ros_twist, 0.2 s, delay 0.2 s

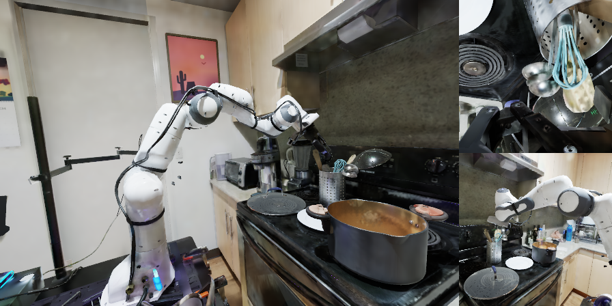R 817 -79 276, 48 -35 -81, 80 56 23, 71. Camera 12 -668 395, 43 90 -9, 90 -43 -7

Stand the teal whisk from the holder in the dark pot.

twist: {linear: {x: -0.003, y: -0.004, z: 0.000}, angular: {x: 0.00, y: 0.00, z: 0.00}}
gripper: {position: 0.070}
